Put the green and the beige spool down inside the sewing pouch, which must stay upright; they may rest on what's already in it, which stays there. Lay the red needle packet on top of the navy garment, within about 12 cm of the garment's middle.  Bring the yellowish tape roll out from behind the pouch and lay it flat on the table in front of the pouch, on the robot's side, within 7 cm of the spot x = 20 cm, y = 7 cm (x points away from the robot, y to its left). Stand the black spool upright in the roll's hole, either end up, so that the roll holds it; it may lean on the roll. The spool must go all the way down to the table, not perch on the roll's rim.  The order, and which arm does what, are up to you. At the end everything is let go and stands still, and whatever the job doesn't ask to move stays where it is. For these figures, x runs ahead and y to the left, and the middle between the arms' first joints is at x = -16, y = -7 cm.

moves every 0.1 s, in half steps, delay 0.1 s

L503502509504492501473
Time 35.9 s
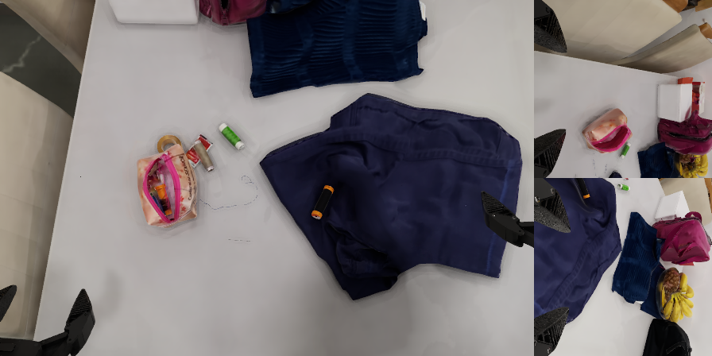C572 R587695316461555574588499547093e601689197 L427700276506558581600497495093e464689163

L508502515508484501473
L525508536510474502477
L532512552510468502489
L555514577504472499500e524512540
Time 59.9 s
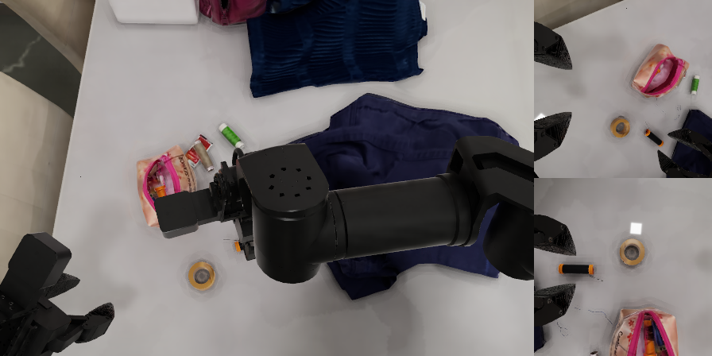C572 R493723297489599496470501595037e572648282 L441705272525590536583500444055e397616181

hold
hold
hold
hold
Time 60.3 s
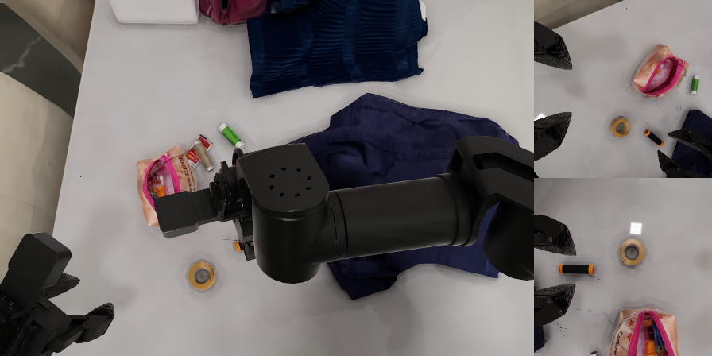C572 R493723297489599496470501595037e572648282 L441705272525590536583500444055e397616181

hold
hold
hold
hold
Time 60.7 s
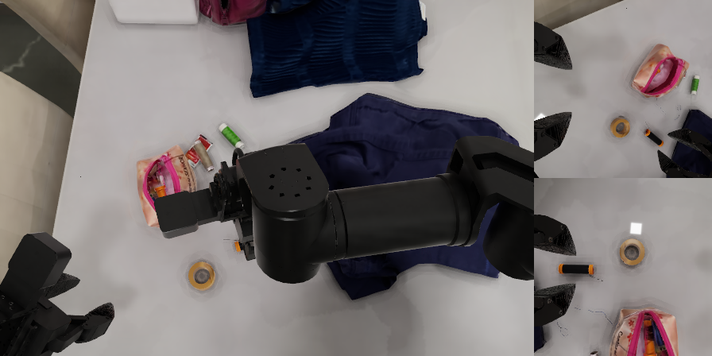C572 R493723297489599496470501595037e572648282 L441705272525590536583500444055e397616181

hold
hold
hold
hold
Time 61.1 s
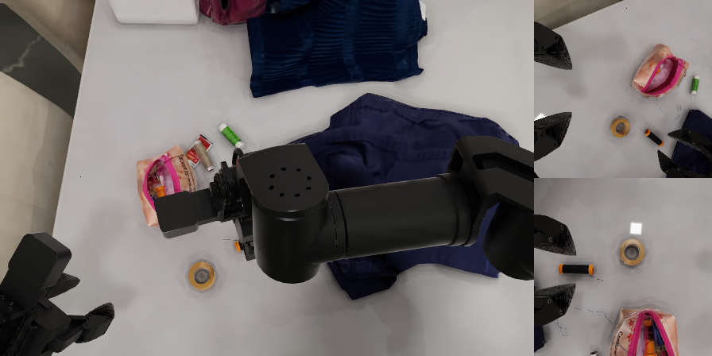C572 R493723297489599496470501595037e572648282 L441705272525590536583500444055e397616181

hold
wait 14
R500518500502502498493
R500534500503502494493
R501554496501500492494
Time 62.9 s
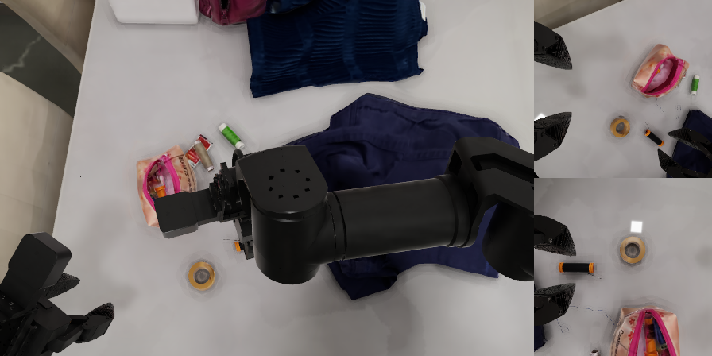C572 R493726297490599497471500596033e571649281 L441705272525590536583500444055e397616181

R500560498501500492500
R502550498
R500534498
R500526500
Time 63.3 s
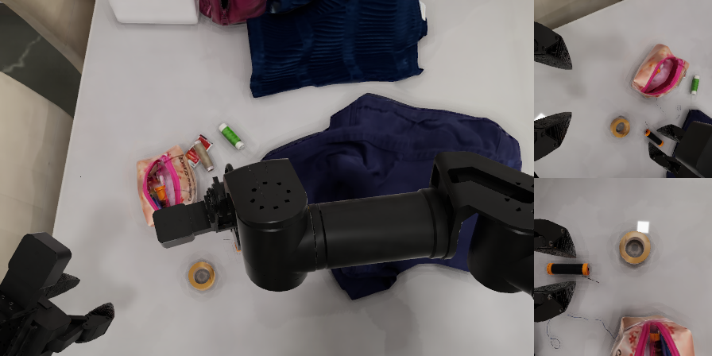C572 R493735297494600497471501596031e568652279 L441705272525590536583500444055e397616181

R500526498
R500516498
R498508498
hold
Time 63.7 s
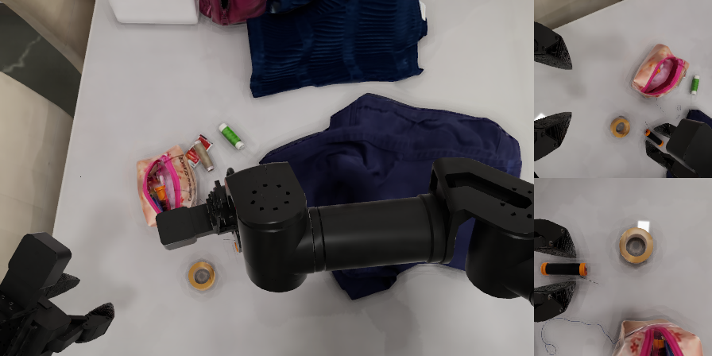C572 R493738297494600497471501596031e568654278 L441705272525590536583500444055e397616181

hold
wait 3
R500500500500500500470
R500500500500500500470
R500500500500500500479
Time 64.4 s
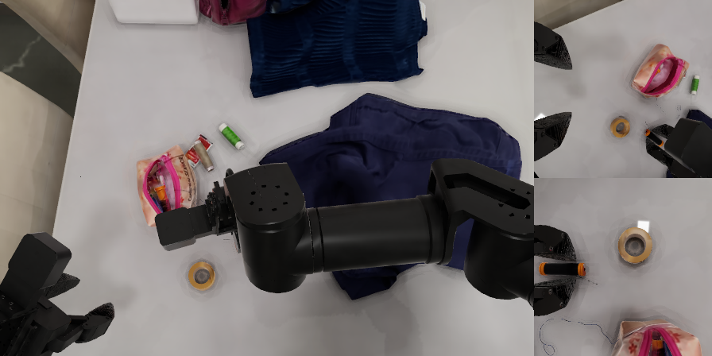C572 R493738297494600497471501596016e567654278 L441705272525590536583500444055e397616181

R500500500500500500485
R500500500500500500485
R500500500500500500485
R500480500
R500460500
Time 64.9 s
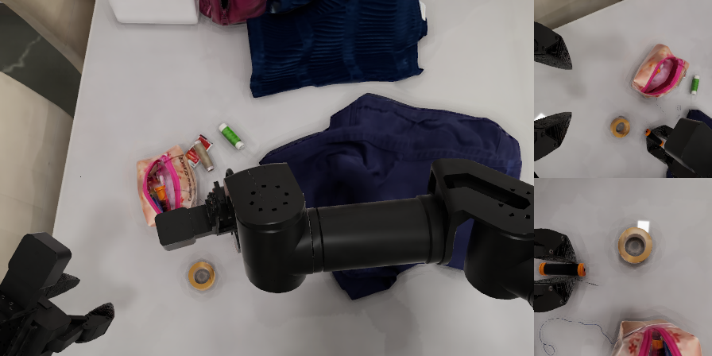C572 R493737296494600497471501596016e569654278 L441705272525590536583500444055e397616181

R496452501502504510490
R494456499503510521490
R491470493503518535490
R486480486505522547490
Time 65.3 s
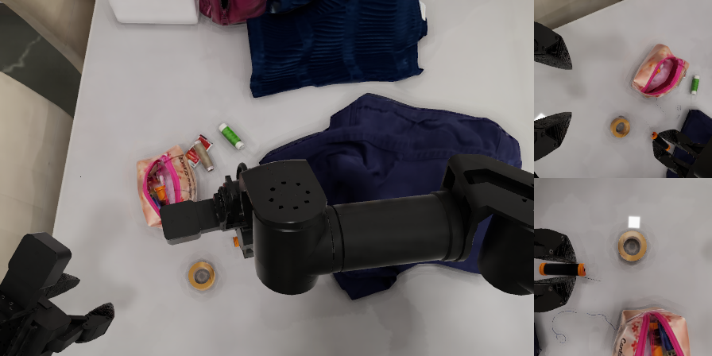C572 R491729297480598502478494597016e577659275 L441705272525590536583500444055e397616181

R491488478504528555490
R492488476503530559490
R492488476503530561490
R495488479503530561490
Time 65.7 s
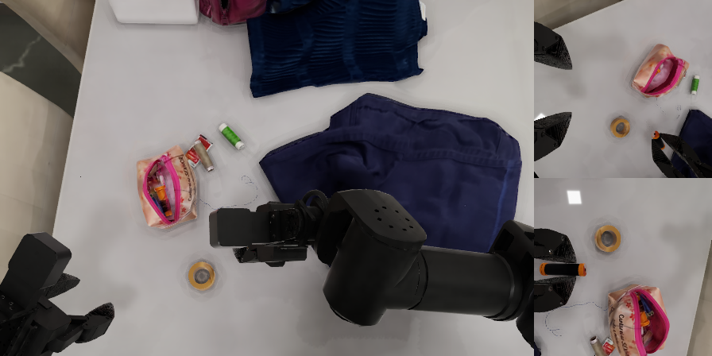C572 R488725295443581515502483599016e594678255 L441705272525590536583500444055e397616181

R501490480501532559490
R505494481501532557490
R503496480501530557490
R505502481499530557490
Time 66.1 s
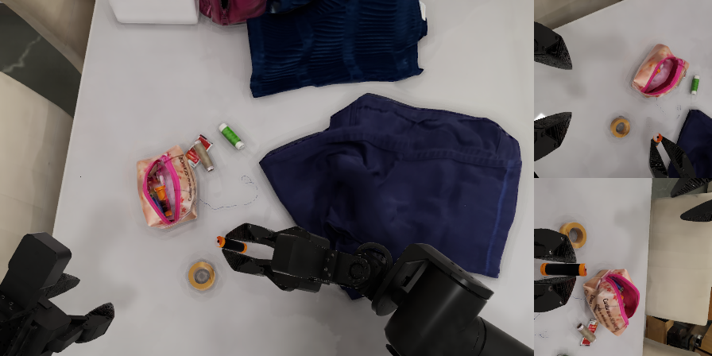C572 R485719293418547533529485595016e605689223 L441705272525590536583500444055e397616181

R505508483498530552490
R505512481499528548490
R502512484499520534490
R502518488497512520490
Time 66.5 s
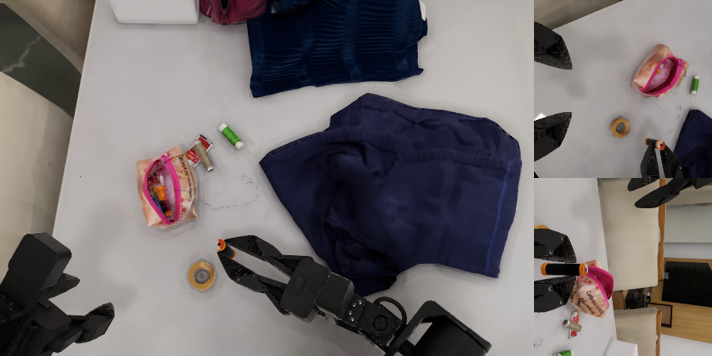C572 R485717290414516549549498587016e605689204 L441705272525590536583500444055e397616181

R501508496498506510490e500500498
R503512496e507500507
R499508496
R498504498
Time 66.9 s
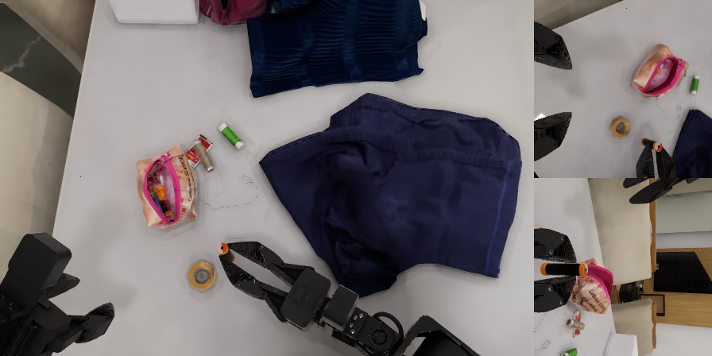C572 R485717290415512551552500585017e604689202 L441705272525590536583500444055e397616181

R500504498
R501504496
R500504498
hold
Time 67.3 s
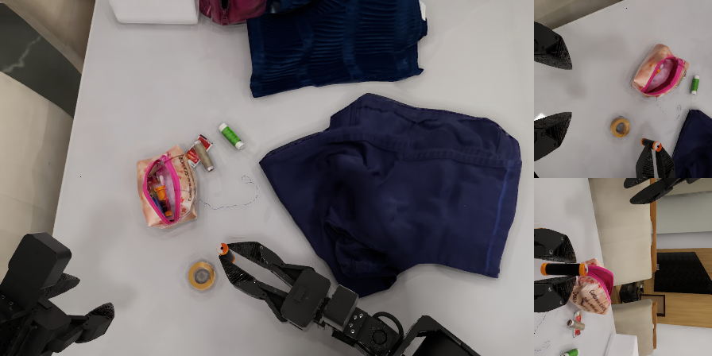C572 R485718290415512551552500586017e604689202 L441705272525590536583500444055e397616181

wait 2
R481504489
R463506480
R445508473
R440510472e473510516
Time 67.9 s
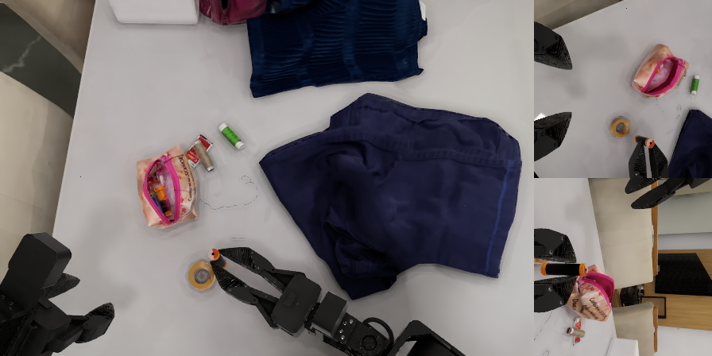C572 R479719287415513551552500586017e602690202 L441705272525590536583500444055e397616181

R459516479e486506524
R478522488
R492532497
R496532497
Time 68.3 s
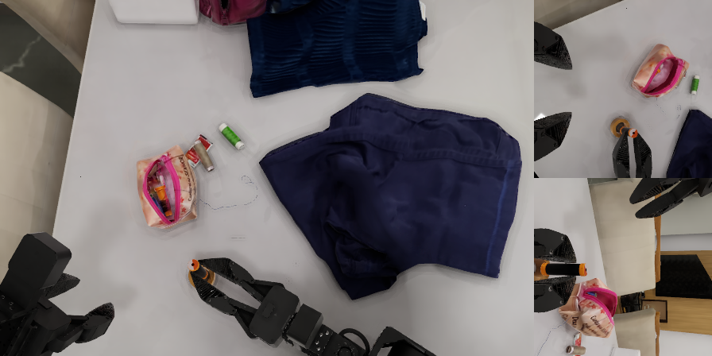C572 R473724284415512551552500586017e598691206 L441705272525590536583500444055e397616181

R498530500e502502525
R498530500e506502529
R496516497
R497506495
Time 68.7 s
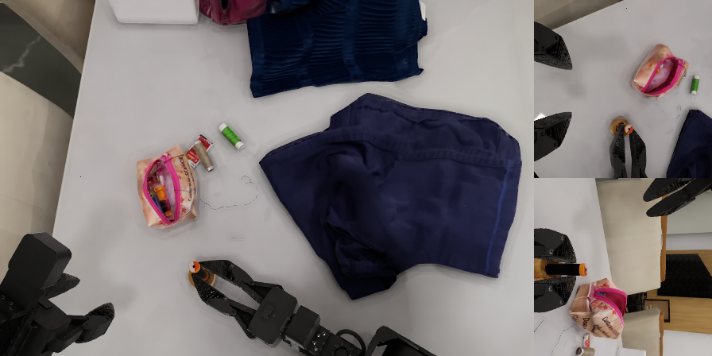C572 R473728284415512551552500586017e598692209 L441705272525590536583500444055e397616181

hold
hold
hold
hold
